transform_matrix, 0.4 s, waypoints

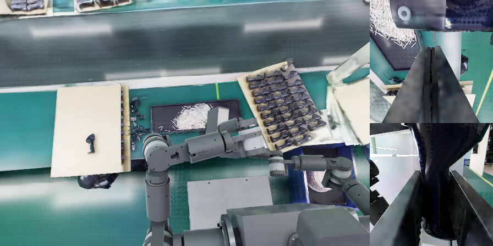R 323 186 191, 14 97 19, 2 19 -98, 17. L 374 203 214, 13 34 -93, -98 18 -7, 0. Camera 168 293 1139, 27 -2 -96, -8 -100 0
right matrix: 0.990 0.017 0.138 0.323 -0.139 0.186 0.973 0.186 -0.009 -0.982 0.186 0.191; gripper: 0.017
left matrix: -0.144 -0.981 0.127 0.374 -0.923 0.179 0.341 0.203 -0.358 -0.068 -0.931 0.214; gripper: 0.000

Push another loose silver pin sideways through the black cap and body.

right matrix: 0.991 0.009 0.136 0.321 -0.135 0.193 0.972 0.186 -0.018 -0.981 0.192 0.195; gripper: 0.000
left matrix: -0.142 -0.982 0.128 0.374 -0.925 0.178 0.335 0.199 -0.351 -0.071 -0.934 0.214
